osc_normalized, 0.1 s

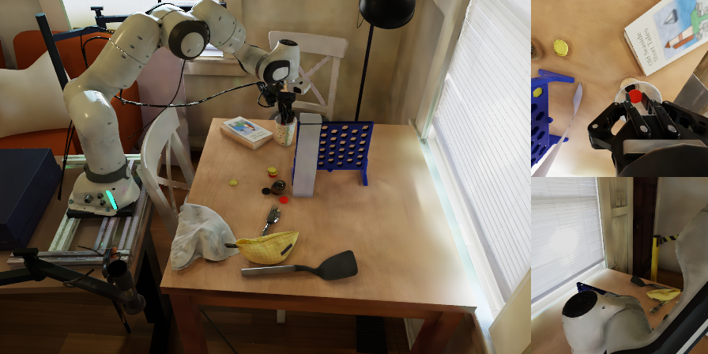R 584 389 88, -1 0 -100, -26 96 0, 31. Camera 457 -1002 1009, 2 76 -65, 100 -4 0

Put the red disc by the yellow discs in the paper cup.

[0.000, 0.000, 0.000, 0.000, 0.000, 0.000, 0.72]
